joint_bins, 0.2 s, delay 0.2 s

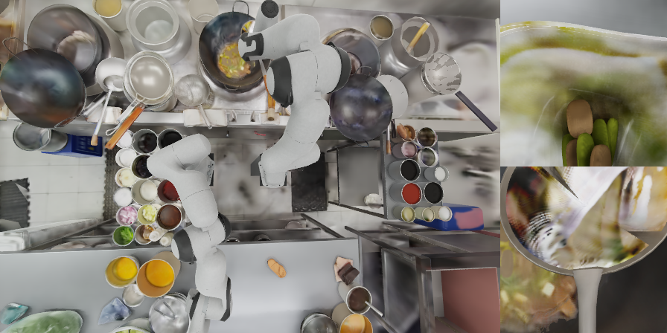R joints 13 20 -2 -120 2 157 46, 625 -108 234, 27 5 -96, 15 -99 -1, 11. L joints 28 -71 143 -64 42 124 55, -754 166 65, -1 2 -100, 37 93 2, 29. Camera -89 -3 1053, 7 -8 -99, 0 -100 8

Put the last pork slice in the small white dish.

135 135 127 130 123 142 135 0 133 138 122 121 127 122 128 95
